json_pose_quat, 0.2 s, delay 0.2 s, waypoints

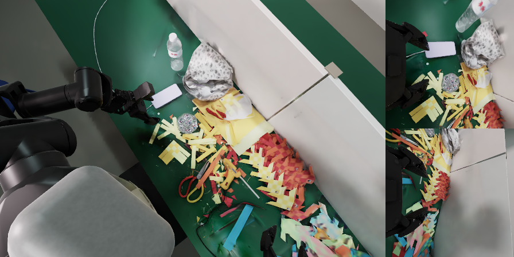R 381 -333 241, 78 23 -58, 28 -96 -1, 92. L 276 327 66, 48 -13 -87, -26 -97 0, 92. Camera 233 -11 940, 14 19 -97, 81 -58 0
{"right": {"position": [0.381, -0.333, 0.241], "rotation": [0.068, -0.881, -0.123, -0.451], "gripper": 0.092}, "left": {"position": [0.276, 0.327, 0.066], "rotation": [0.034, 0.958, -0.126, 0.257], "gripper": 0.092}}

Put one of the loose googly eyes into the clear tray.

{"left": {"position": [0.275, 0.329, 0.055], "rotation": [0.026, 0.979, -0.048, 0.194], "gripper": 0.065}}
